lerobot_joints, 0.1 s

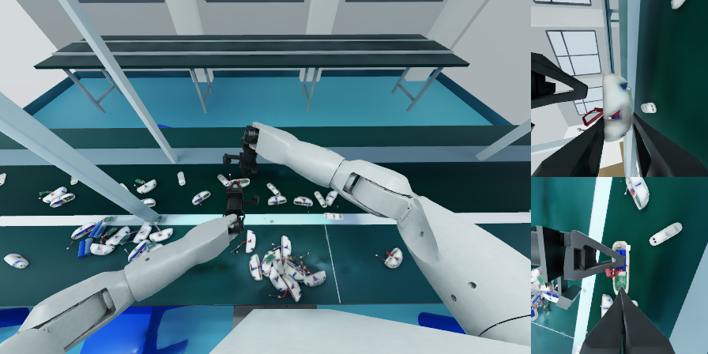R joints -62 -9 76 62 3 -37 78, 607 153 175, -20 26 -95, 97 21 -14, 0. L joints 18 46 -61 -101 -32 52 -15, 584 197 128, 98 8 -19, -20 6 -98, 37. Torso joints -250. Base. Head 0 54. Camera 160 59 791, 58 0 -81, 0 -100 0
{"right_j1.pos": -61.8, "right_j2.pos": -8.6, "right_j3.pos": 76.1, "right_j4.pos": 61.7, "right_j5.pos": 3.5, "right_j6.pos": -36.7, "right_j7.pos": 77.9, "right_grip.pos": 0, "left_j1.pos": 18.3, "left_j2.pos": 46.4, "left_j3.pos": -61.4, "left_j4.pos": -100.6, "left_j5.pos": -32.3, "left_j6.pos": 52.5, "left_j7.pos": -14.7, "left_grip.pos": 41, "t1.pos": -249.6, "forward.pos": 0.0, "left.pos": 0.0, "turn_left.pos": 0.0, "pan.pos": 0.0, "tilt.pos": 54.4}

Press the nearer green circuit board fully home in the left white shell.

{"right_j1.pos": -60.6, "right_j2.pos": -11.4, "right_j3.pos": 73.9, "right_j4.pos": 62.6, "right_j5.pos": 1.4, "right_j6.pos": -32.6, "right_j7.pos": 77.4, "right_grip.pos": 0, "left_j1.pos": 18.1, "left_j2.pos": 46.8, "left_j3.pos": -61.5, "left_j4.pos": -100.8, "left_j5.pos": -32.0, "left_j6.pos": 51.9, "left_j7.pos": -14.4, "left_grip.pos": 0, "t1.pos": -249.6, "forward.pos": 0.0, "left.pos": 0.0, "turn_left.pos": 0.0, "pan.pos": 0.0, "tilt.pos": 54.5}
